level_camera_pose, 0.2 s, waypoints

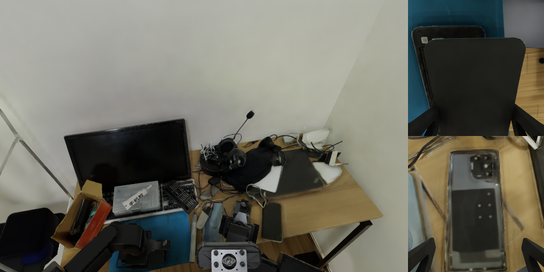R 125 905 387, 17 84 51, 95 -1 -31, 87. L -223 899 284, 2 100 2, 4 2 -100, 70. Camera 946, -1 72 69, 100 1 0
R531726347517584551595499469087 L444725321502600502504502400070

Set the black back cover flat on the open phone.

R530727347517585550595500469088 L444725322502600503505502400058
